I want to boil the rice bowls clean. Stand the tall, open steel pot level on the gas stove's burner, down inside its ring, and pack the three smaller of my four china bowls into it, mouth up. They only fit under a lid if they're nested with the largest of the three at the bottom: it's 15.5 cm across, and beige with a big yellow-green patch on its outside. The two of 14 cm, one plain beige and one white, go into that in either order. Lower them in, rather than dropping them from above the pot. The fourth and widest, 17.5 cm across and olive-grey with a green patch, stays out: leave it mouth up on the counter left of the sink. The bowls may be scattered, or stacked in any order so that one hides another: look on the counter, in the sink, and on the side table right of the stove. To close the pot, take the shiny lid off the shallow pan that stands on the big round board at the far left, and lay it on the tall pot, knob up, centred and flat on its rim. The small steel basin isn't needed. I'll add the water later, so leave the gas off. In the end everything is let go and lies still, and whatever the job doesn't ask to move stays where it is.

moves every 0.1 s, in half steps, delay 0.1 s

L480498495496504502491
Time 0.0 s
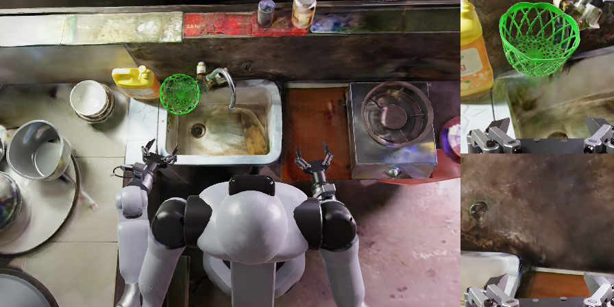C578 R554839329488523597599498513090e572786174 L422837332524555580595503470090e416789183

L457496489490506505491
L410494477483510511473
L382490471477516513478e395418524
L358488469475516518477e386396531
L354490465473518520488
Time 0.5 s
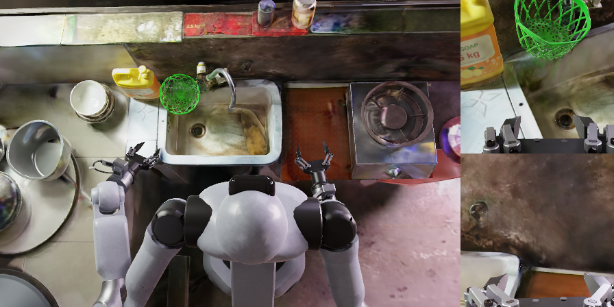C578 R554839329488523597599498513090e572786174 L405836327528567569591504459062e401779187

L351490463473518520493
L350488465475518522500
L352486465475516522500
L354486465477516521500e447426551
L354486467477516521500e453432553
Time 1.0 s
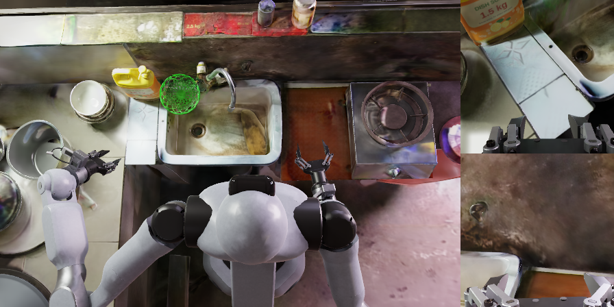C578 R554839329488523597599498513090e572786174 L371833318526585546581507442053e382759198

L353488463477516523500
L356484467479516523500
L358484465479514523500
L358484465481514525500
L360484464483516525500
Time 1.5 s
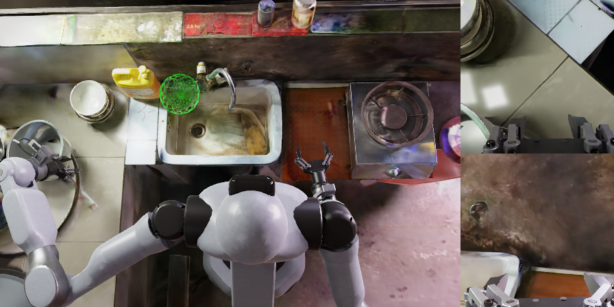C578 R554839329488523597599498513090e572786174 L336830308513596526568510428053e372748211

L366484466483514525500
L372486468485512523500
L406490476489510517500e486510531
L435492482493506510500e491514521
L472496496
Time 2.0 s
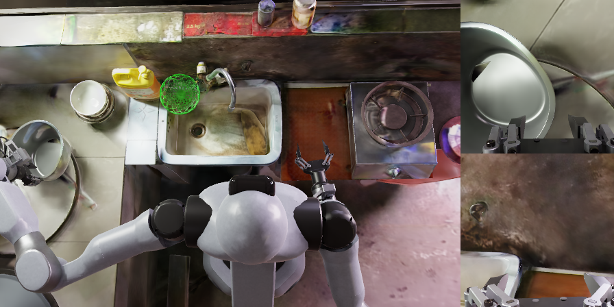C578 R554839329488523597599498513090e572786174 L307827301496599512556512418053e368746221

L490498499
hold
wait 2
L512514507
L527530512
L529552512
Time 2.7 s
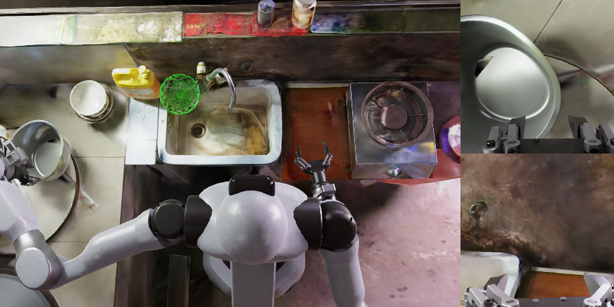C578 R554839329488523597599498513090e572786174 L306828301495599512556513418053e367747222

L521562509
L510568505
L504570506e495518514
L498562502e495520514
L496552502
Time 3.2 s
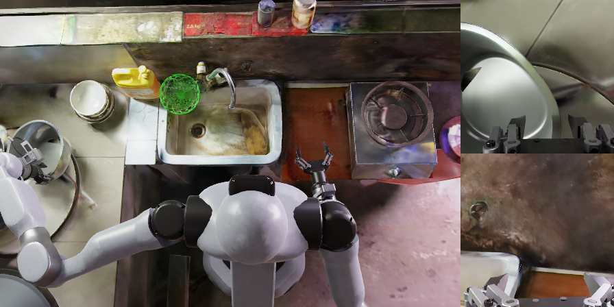C578 R554839329488523597599498513090e572786174 L309843304495599512555513418053e366748224

L498528502
L500510498
hold
hold
hold
L502500500500500500460
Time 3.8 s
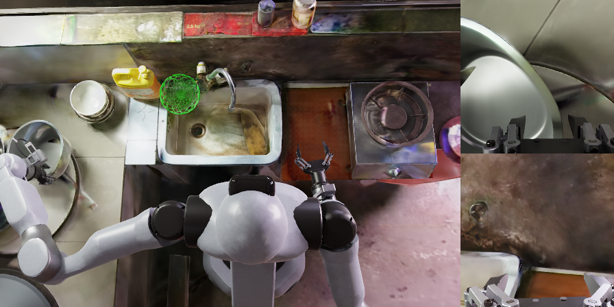C578 R554839329488523597599498513090e572786174 L308848304495599512555512418053e366750226

L502500500500500500460
L500500500500500500460
L500500500500498500478
L500500500500498500492
hold
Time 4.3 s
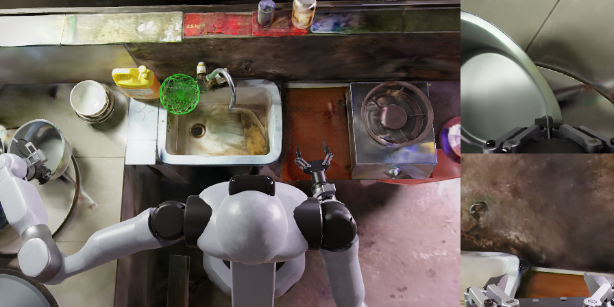C578 R554839329488523597599498513090e572786174 L308848304495599512556512418002e366750226

hold
hold
L498478502
L498458502
L496444506
L496444508
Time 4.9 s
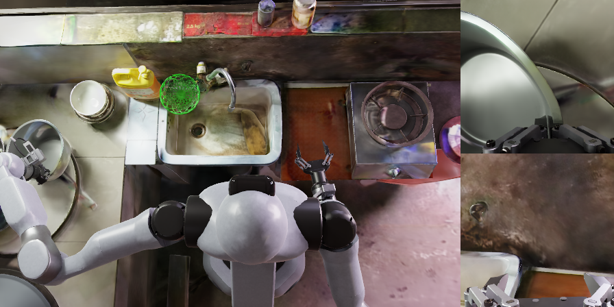C578 R554839329488523597599498513090e572786174 L309844303496599510556511418002e366750225

L496464508
L494484508
L498494504
L498494502
L498494504
L496494504
L496496502
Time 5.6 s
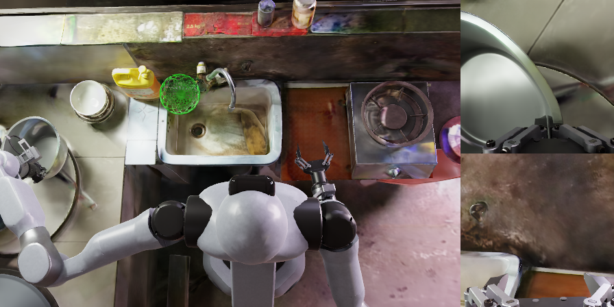C578 R554839329488523597599498513090e573786174 L309839304496599511556512418002e367749224

hold
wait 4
R498498500498488496500 L518500493500514500498
R496496500496478494500 L535500484500526500498
R498490500495458488491 L568500472500544500498
R496488498493442484491e646466553 L590498464500556500498
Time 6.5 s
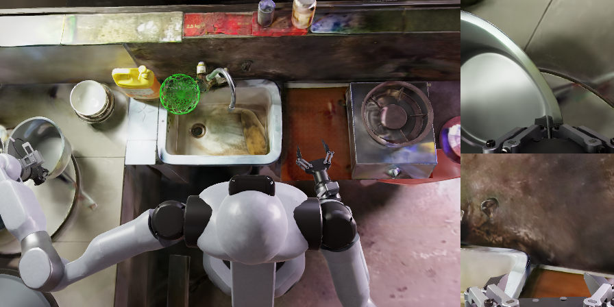C578 R553839329477526594597497525089e581785177 L313838301497599512544512411002e369749219

R504490500491434479487e659462574 L620500467500564498498
R502492500491432477492 L635500474500568500498
R506490504493432478489 L650502489500564500498
R506490504493434478492 L654504501500560498499
R508490506493434478488 L657506510500556498498
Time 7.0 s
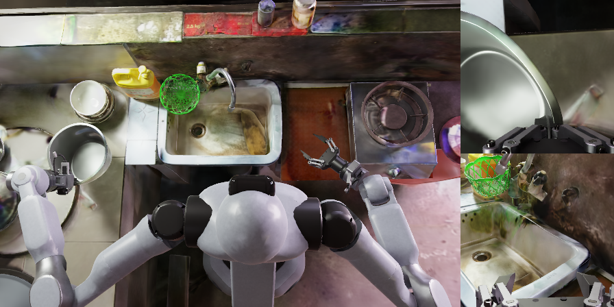C578 R550836328433540562563488576072e616776199 L342838294503599512491512401002e377747204

R504490506491434481492 L657508510500550498498
R506490508491434481488 L655508513498550498498
R504492504491432481492 L657508514498550498498
R506496502491432479488 L656506523498556498498e481512523
R510500501491432479492 L656506527498562496498e469514544
